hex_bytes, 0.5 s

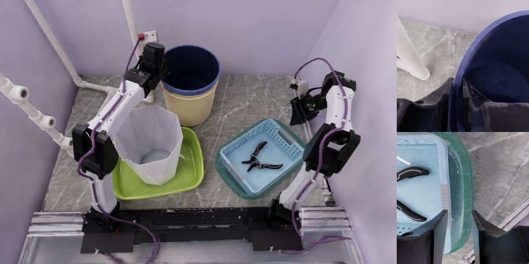R 416 798 534, -39 88 27, 79 17 58, 31. L -131 681 693, -6 43 90, 97 -18 15, 13. Camera 954, 3 86 51, 100 -3 0

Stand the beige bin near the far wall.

800800800800800800A7F90183978780B7E780EFFF
